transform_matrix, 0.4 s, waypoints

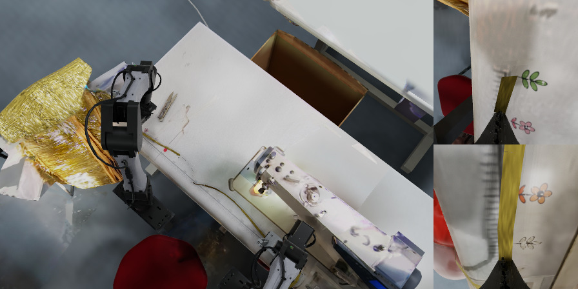R 164 -251 32, 8 -22 -97, 100 -1 8, 2. L 177 423 37, -40 2 -92, 92 4 -40, 1. Camera -8 -98 1341, 23 20 -95, 65 -76 0
right matrix: 0.026 0.996 0.081 0.164 0.975 -0.008 -0.220 -0.251 -0.219 0.085 -0.972 0.032; gripper: 0.002
left matrix: -0.032 0.917 -0.397 0.177 0.999 0.044 0.021 0.423 0.036 -0.396 -0.917 0.037; gripper: 0.001

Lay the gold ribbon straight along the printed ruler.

right matrix: 0.016 0.995 0.098 0.169 0.975 0.007 -0.222 -0.251 -0.222 0.099 -0.970 0.020; gripper: 0.000
left matrix: -0.048 0.887 -0.460 0.165 0.999 0.042 -0.024 0.415 -0.002 -0.460 -0.888 0.021; gripper: 0.000
